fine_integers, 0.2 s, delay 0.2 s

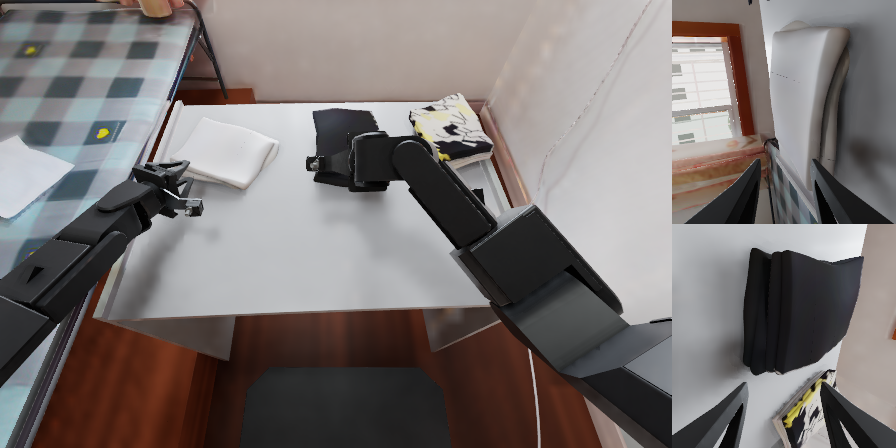R 627 -26 113, 65 2 -76, 76 4 65, 57. L 636 349 75, 89 -32 -34, -31 12 -94, 39. Base. Camera 219 27 572, 50 0 -86, 0 -100 0
62716,-2630,11341,17763,18516,6700,5696,63579,34929,7460,-12209,17494,-12278,3900,0,0,0

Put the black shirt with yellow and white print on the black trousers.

62678,-8337,10495,17201,19347,6513,5798,63575,34926,7449,-12197,17497,-12287,3966,0,0,0
